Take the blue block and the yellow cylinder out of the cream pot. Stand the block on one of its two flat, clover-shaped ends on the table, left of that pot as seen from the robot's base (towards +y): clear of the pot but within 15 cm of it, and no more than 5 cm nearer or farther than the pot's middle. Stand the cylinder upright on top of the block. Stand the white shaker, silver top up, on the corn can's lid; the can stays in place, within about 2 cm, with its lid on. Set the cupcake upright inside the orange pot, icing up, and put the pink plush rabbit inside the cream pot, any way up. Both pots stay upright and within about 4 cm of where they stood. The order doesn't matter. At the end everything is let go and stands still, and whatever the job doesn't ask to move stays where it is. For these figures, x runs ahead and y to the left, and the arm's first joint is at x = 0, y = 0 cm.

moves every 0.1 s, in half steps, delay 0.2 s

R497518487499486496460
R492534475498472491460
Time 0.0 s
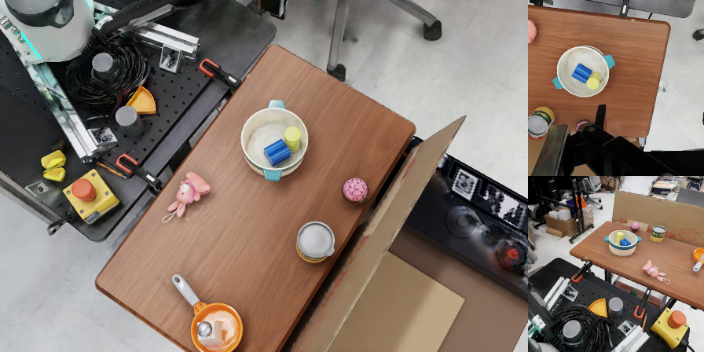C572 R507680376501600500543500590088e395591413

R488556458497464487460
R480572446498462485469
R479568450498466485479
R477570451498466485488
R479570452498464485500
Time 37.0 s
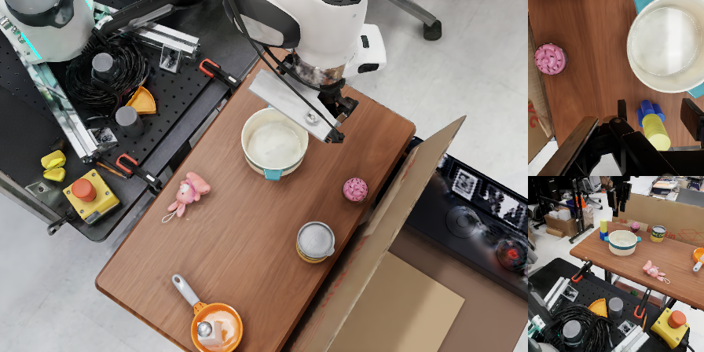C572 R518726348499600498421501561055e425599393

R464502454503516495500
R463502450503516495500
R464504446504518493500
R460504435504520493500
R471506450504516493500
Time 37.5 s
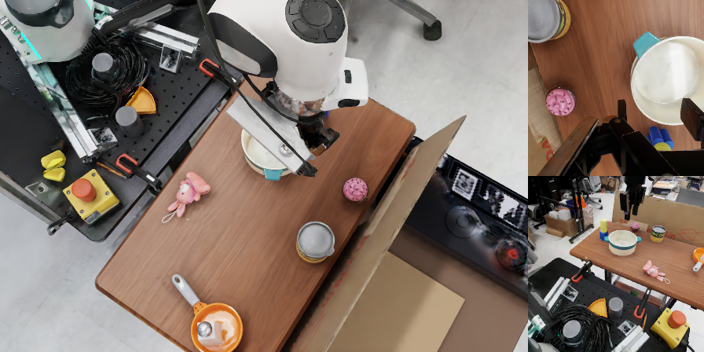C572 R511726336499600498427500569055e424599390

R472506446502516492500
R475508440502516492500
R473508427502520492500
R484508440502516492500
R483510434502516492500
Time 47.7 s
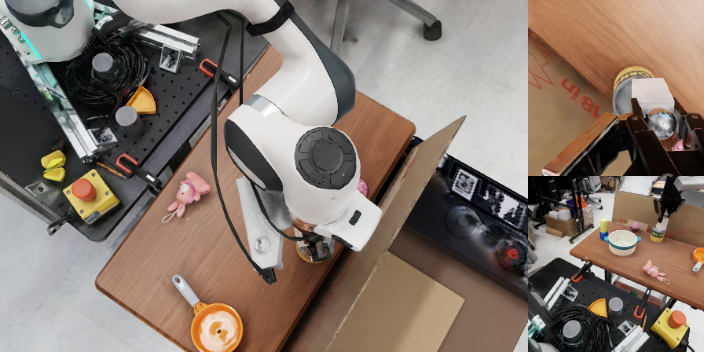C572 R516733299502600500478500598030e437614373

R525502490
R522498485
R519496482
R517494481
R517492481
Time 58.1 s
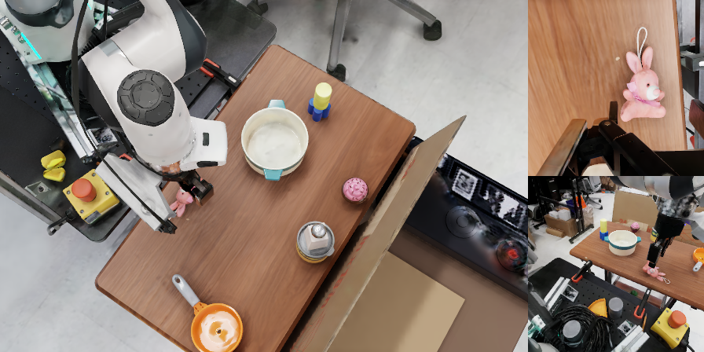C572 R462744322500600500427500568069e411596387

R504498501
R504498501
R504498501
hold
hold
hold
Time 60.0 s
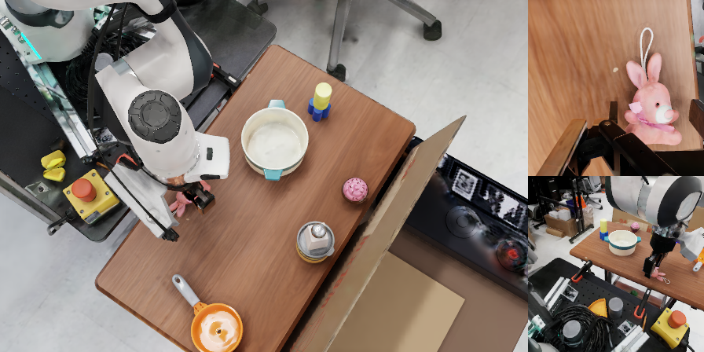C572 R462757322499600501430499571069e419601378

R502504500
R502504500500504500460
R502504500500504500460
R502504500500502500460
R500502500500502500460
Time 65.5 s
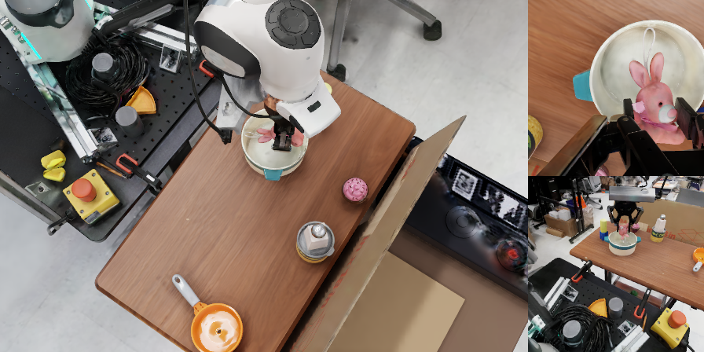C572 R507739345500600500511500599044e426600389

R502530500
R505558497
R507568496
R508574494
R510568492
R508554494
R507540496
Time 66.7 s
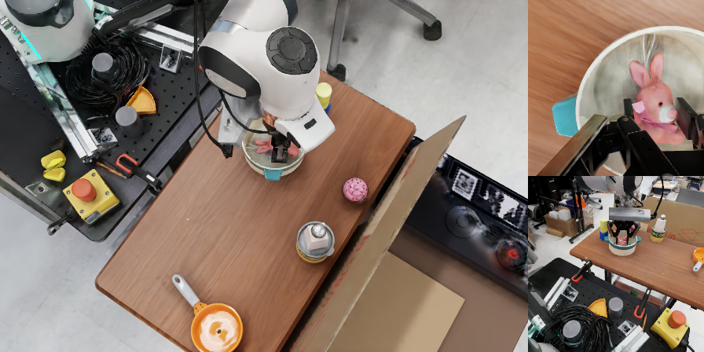C572 R506755346499600501511499599044e434606384

R507500496499500498515
R505500497499500498515
R502502499498500500508
R500502498
hold
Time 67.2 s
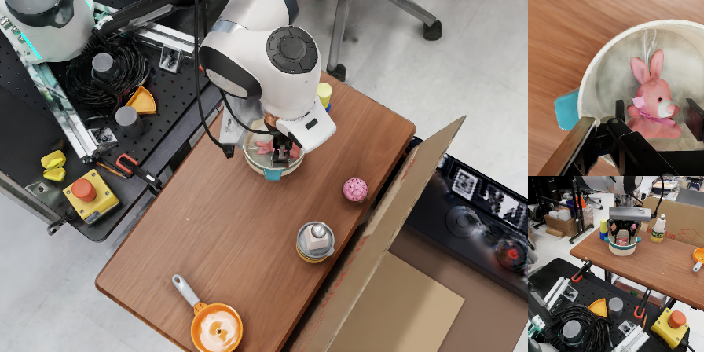C572 R507754345500600501510499599058e434606384

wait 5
R500474502
R497450505
R495406505
R490368506
R510376492501502502512
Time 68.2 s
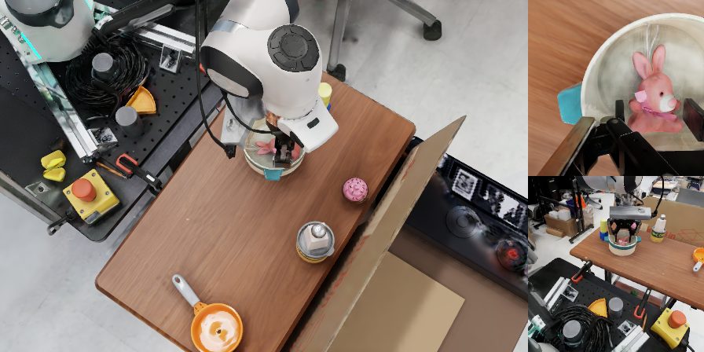C572 R508752344500600499510500599058e434606385

R532400479501502502512
R551434467503504503510
R539470475505502503500
R547494468505502505500
R555508462505502505500
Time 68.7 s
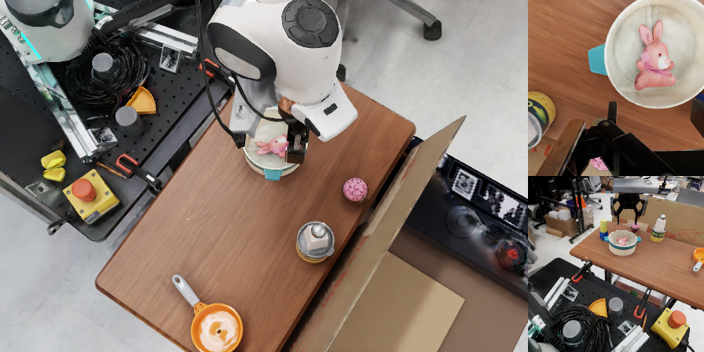C572 R514734340501600498511502599070e428601388

R570514451505502505500
R557512460505502505500
R560516457503502505500
R559518459503502505500
R558516459
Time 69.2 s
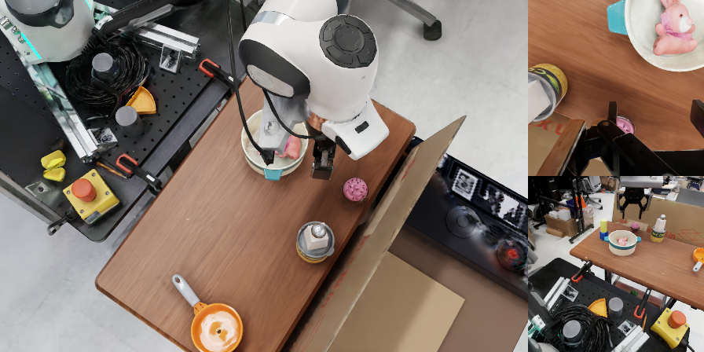C572 R524734333501600498512502599071e435607384

R553514461
R540510471
R530514477
R521516482503502503500
R515518487
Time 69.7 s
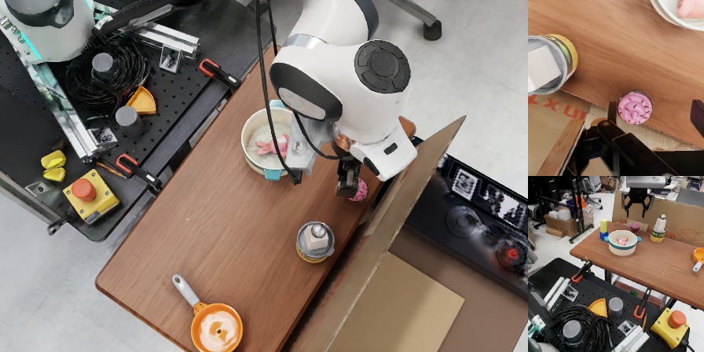C572 R534737326500600498513502599071e442614380

R511516490
R510514492
R508512492
R508512492
R506510493
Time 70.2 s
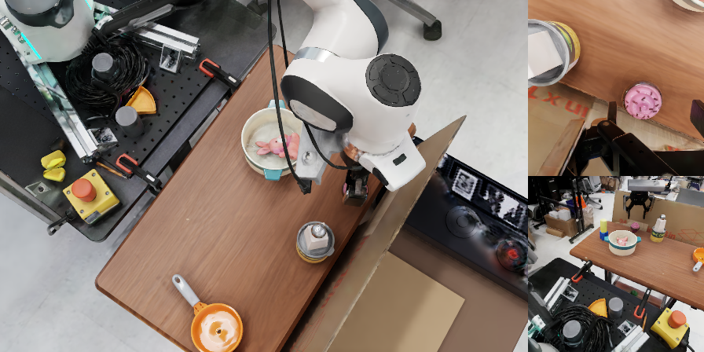C572 R537741324500600498514502599071e445618378

R503506495
hold
hold
R496496501
R496496501
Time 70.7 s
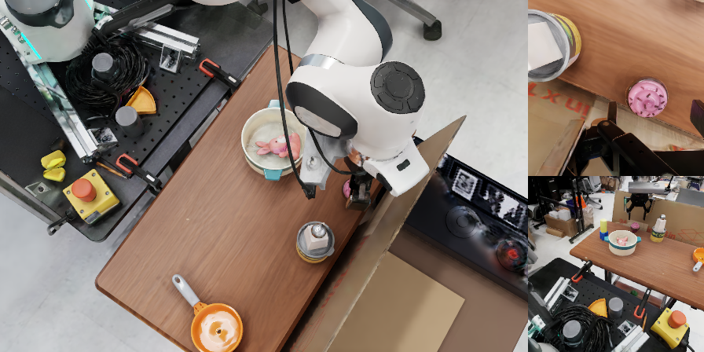C572 R539743323500600498514502599071e447620377

R496496501
hold
hold
hold
hold
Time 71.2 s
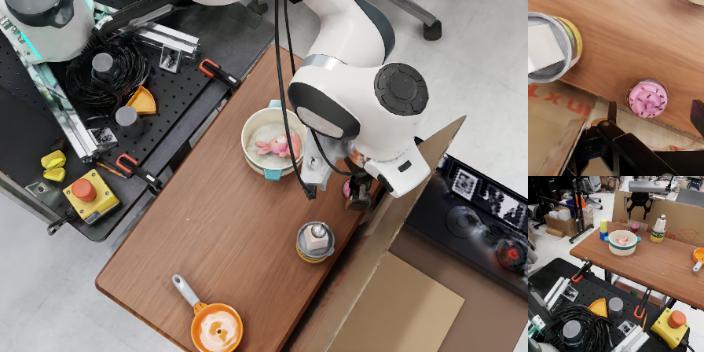C572 R538742323499600498514502599071e447620377

R501502504
R503500505
R501500502
hold
hold
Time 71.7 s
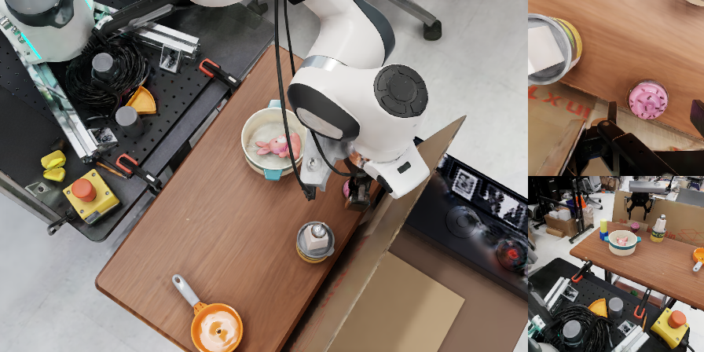C572 R538742323499600499514501599071e447621376

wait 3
R506504501
R510508500
R515512499502500499500
R518514500
R517540498
R515564498
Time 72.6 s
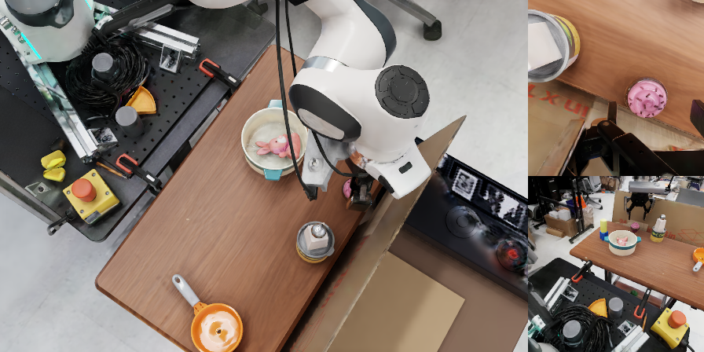C572 R539743323499600499514501599071e448622376

R511568497
R512564495
R511546497
R509530498
R509514498
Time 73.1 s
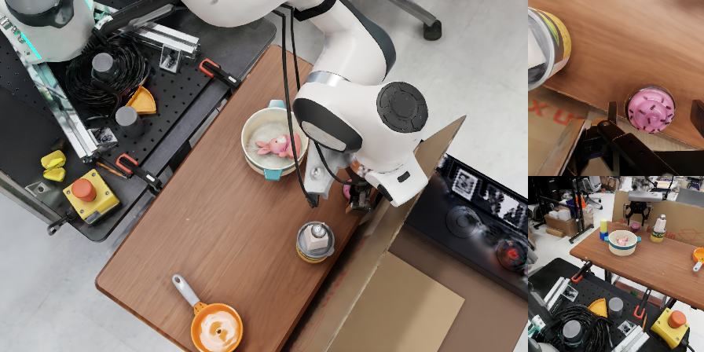C572 R539753323498600501514500599071e451627374

R509504498
R509500498
R509500498
R504502499
R502502500
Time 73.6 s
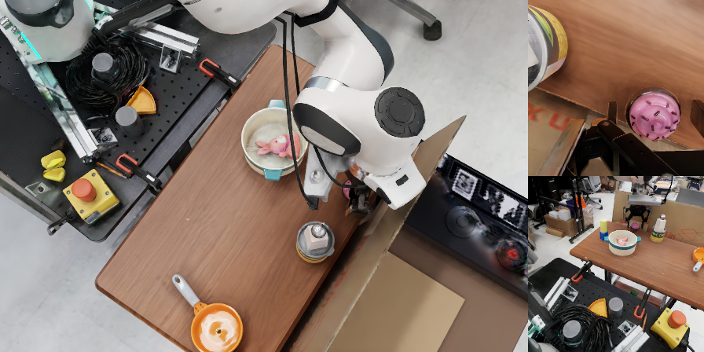C572 R540755323498600500514500599071e452628373

R500502502500502498460
R498502501500502500460
R498502501500500500460
R496502501500500500460
R496502501500500500460
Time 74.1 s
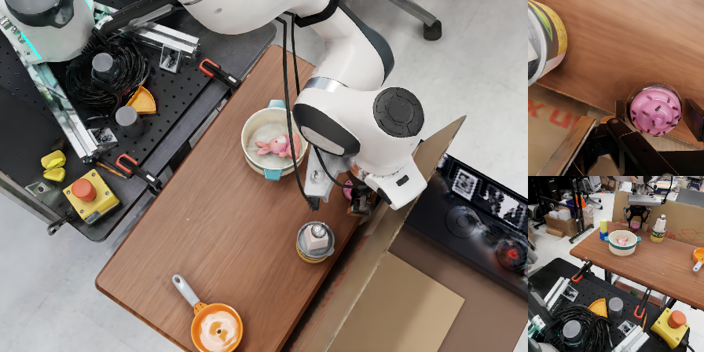C572 R541755323500600500515500599054e452628373

R496502501500500500460
R496502501500500500460
R496502501
R496502501
R496502501
R496502501
R488478507
R479454511
R457414524
R438378534
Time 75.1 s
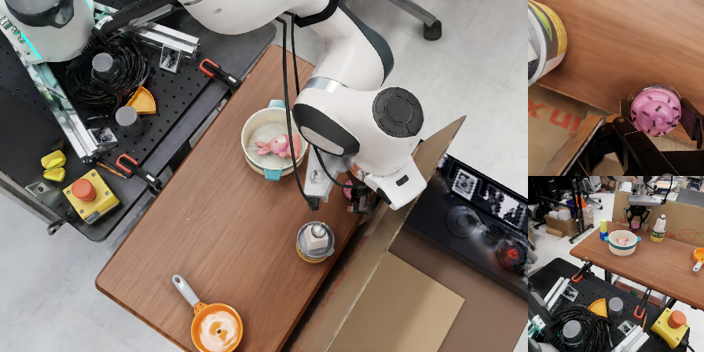C572 R541755323500600500515500599050e451627374

R411358534
R421386528
R403390526
R397420508503498505490
R391440490503498505490
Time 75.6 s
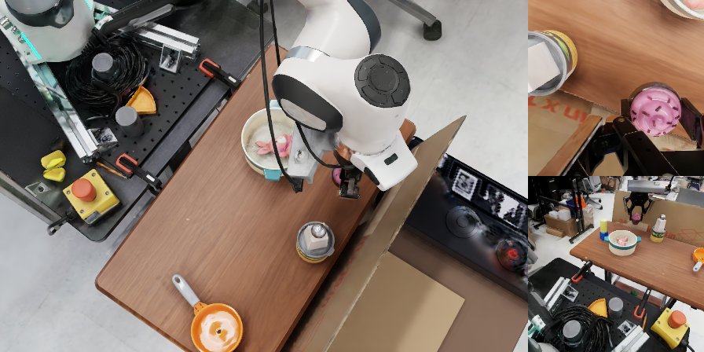C572 R533739325502600499515501599050e442615378

R388454477
R414466481
R420472474
R426476467
R420478456
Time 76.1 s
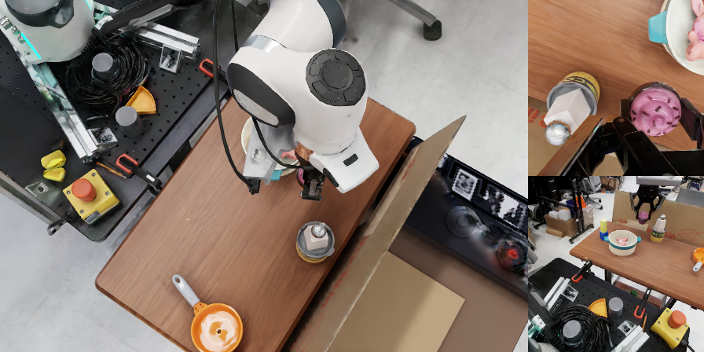C572 R518731322501600500516500599050e432606381

R437480464
R442484453
R447488446
R446490433
R458490446
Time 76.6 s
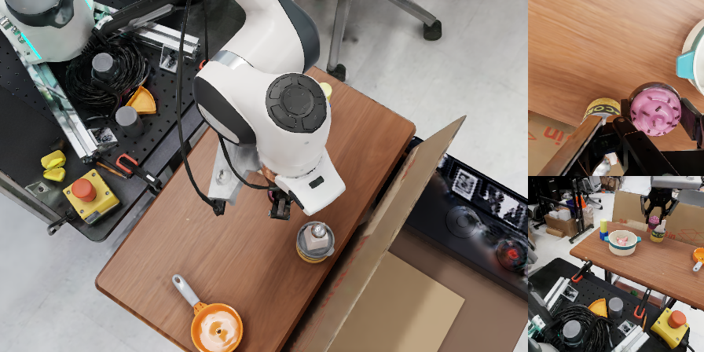C572 R505730314499600501516499599050e427604380

R463496440
R469500433
R468504420
R480504431
R482508421
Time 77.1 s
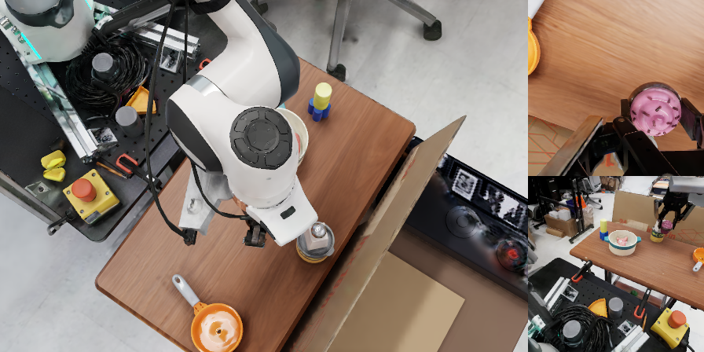C572 R496731303500600501516500599050e425604377

R486510414
R483512403
R489508419
R486508416
R486508414
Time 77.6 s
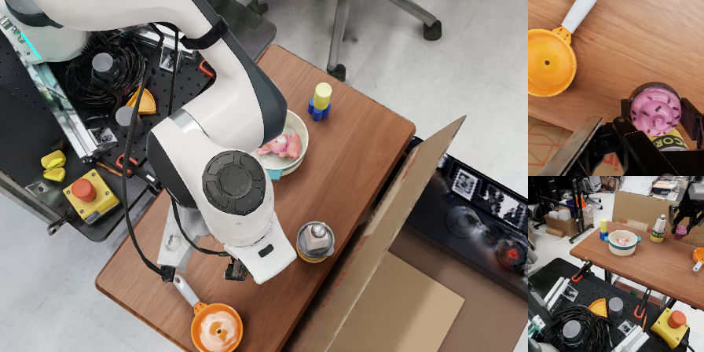C572 R489733290500600500516500599050e425607371

R482510405
R486506422
R483510420
R484512424
R486512424
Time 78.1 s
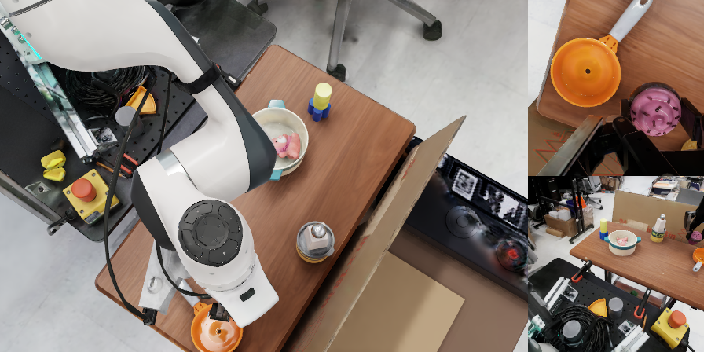C572 R484736277501600499516501599050e426612364

R487512429
R493508445
R496510456
R500510465
R501510471
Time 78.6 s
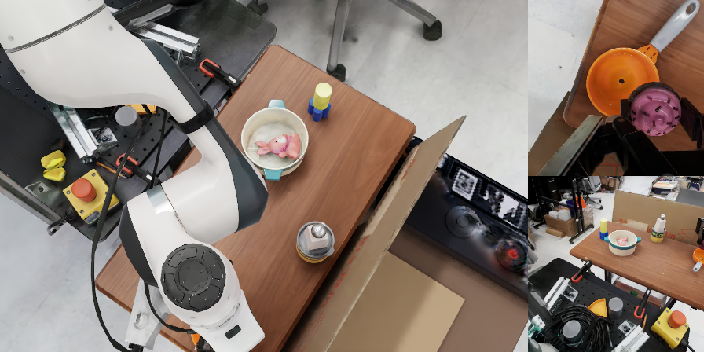C572 R480740266501600499516501599050e426618358

R500510473
R500508475
R500506475
R500506475
R500504475
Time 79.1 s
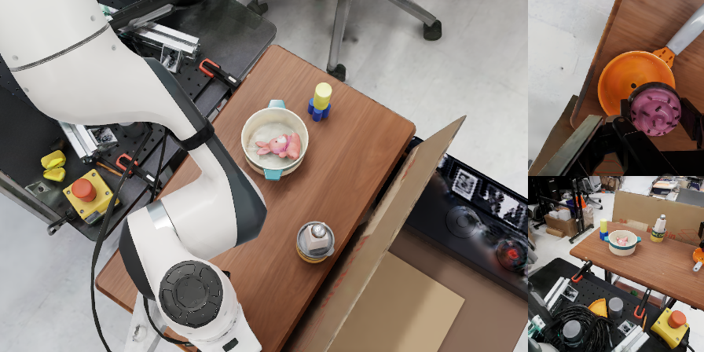C572 R479743263501600499516501599050e427621355

R503502480
R504498484
R505494487
R505490489
R505490489
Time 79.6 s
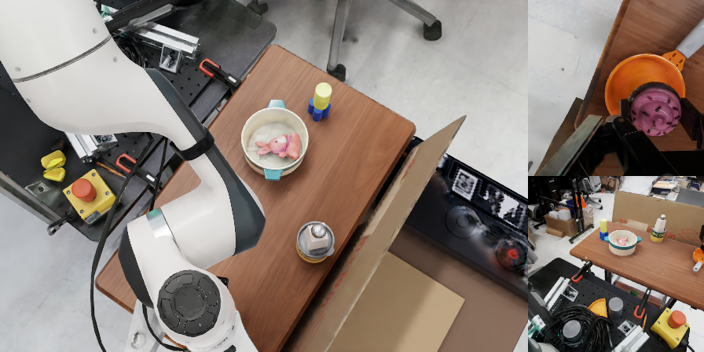C572 R478745261501600499516501599050e427623354

R504490491
R504492491
R501496494
hold
hold
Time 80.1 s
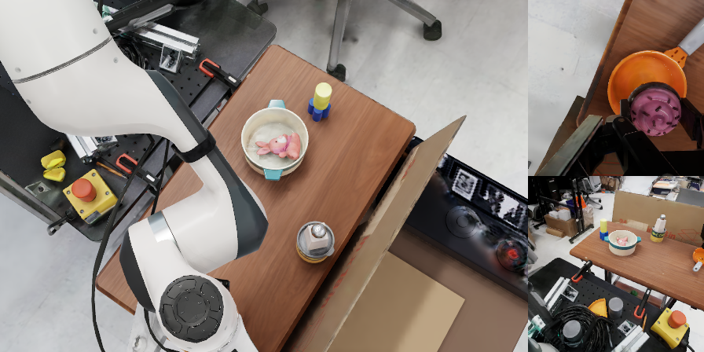C572 R479744260500600500515500599050e427623353

hold
hold
hold
hold
hold
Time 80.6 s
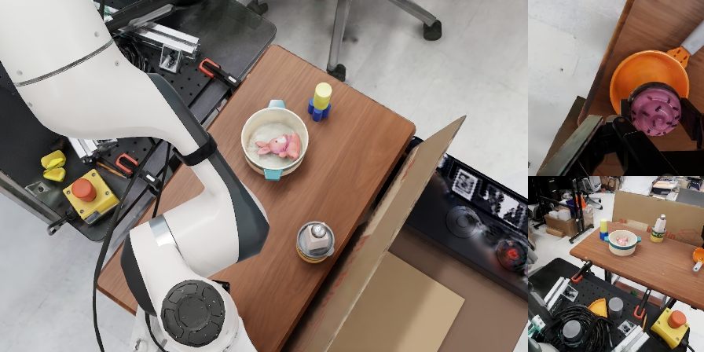C572 R479744259500600501515499599050e428625353

R502522500
R502548499
R502554499
R505552495
R506538493
R508522494
R508510494
R508504492
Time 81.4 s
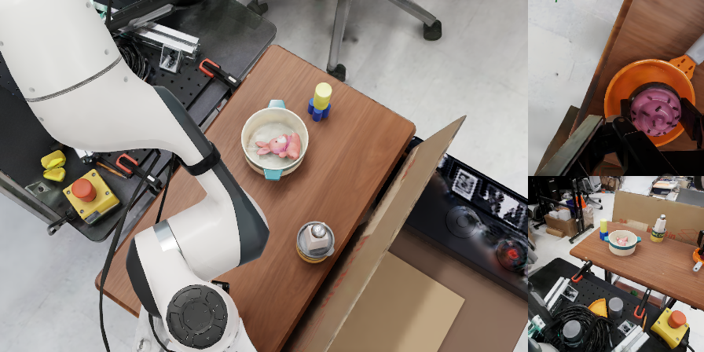C572 R478752260499600502515498599050e429628351

R508502492
R508502494
R508502494
R505504495
R504504499498500500514
R502504500500500500511
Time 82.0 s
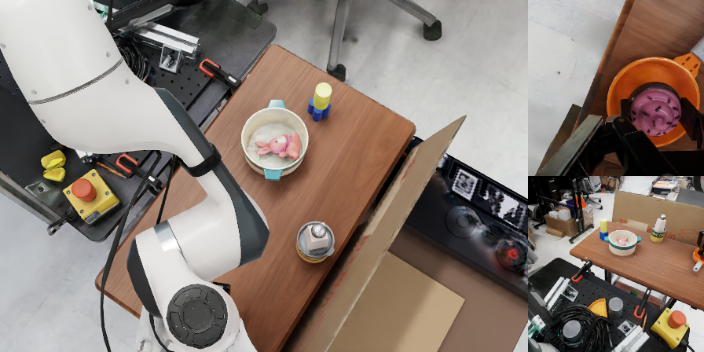C572 R478752260499600501515499599050e429628351

R500502502500500500511
hold
hold
hold
hold
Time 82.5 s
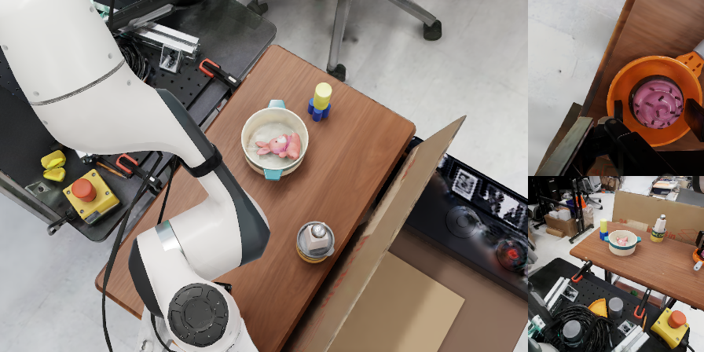C572 R479753259500600500514500599061e429628351

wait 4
R497478503
R497458505
R493420511500500500528
R489386520500500500528
R482366533501500502525
R475358541503500503516
R475398541505500503508
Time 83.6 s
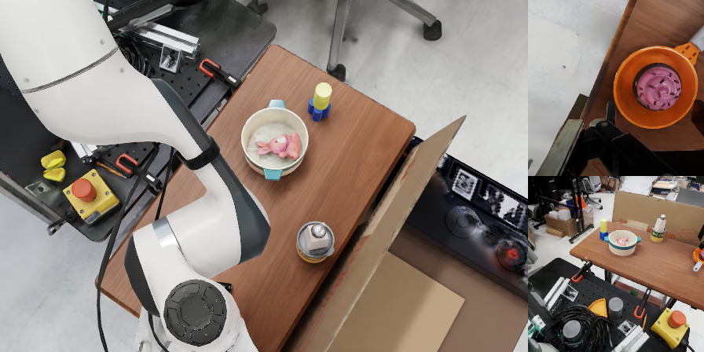C572 R480744258501600499514501599077e428625353

R477440536505500505500
R478478530503500505500
R482498522503500505500
R485502519503500505500
R488498514
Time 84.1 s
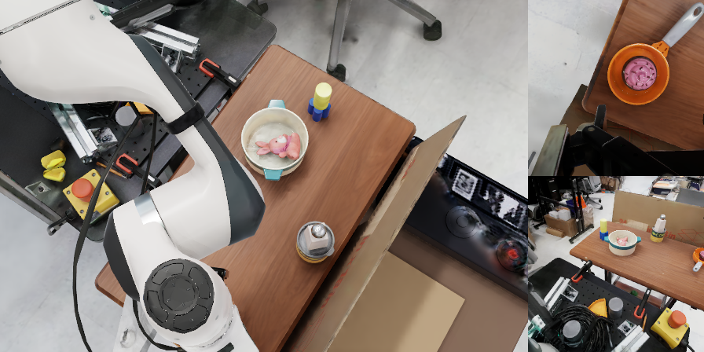C572 R479729261502600499515500599089e424616358

R489494510
R492490508
R493490504
R495494503
R498498501
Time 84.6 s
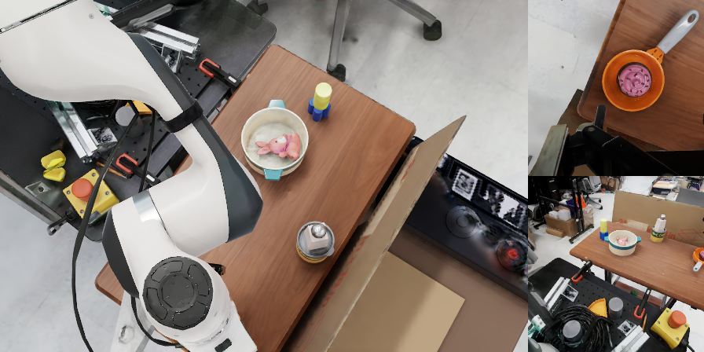C572 R477730263501600500514500599089e424616359

hold
hold
hold
hold
hold
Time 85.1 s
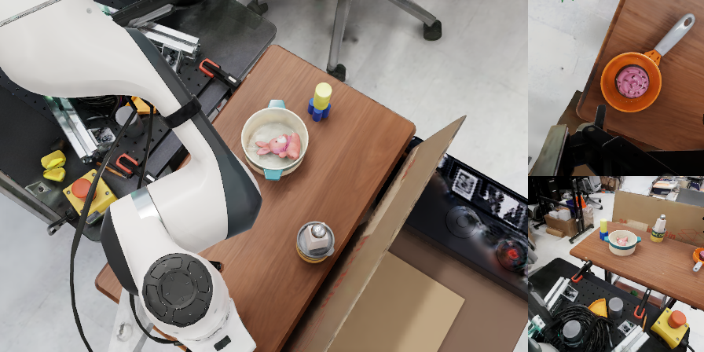C572 R477729263500600500514500599089e423615360

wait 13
R503498497
R503498497
R503498497
hold
hold
hold
